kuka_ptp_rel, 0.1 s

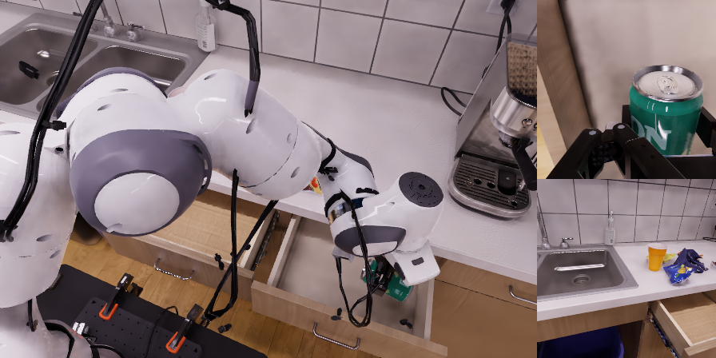R joints -31 35 -19 -109 19 145 32, 425 -487 162, 5 -5 -100, 99 -9 6, 58. Camera 3 -385 942, 59 24 -77, 38 -92 0

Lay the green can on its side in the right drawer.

PTP_REL {A1 0.74, A2 1.32, A3 -0.36, A4 -1.05, A5 -0.44, A6 4.23, A7 -0.64}
GRIP(17.5)
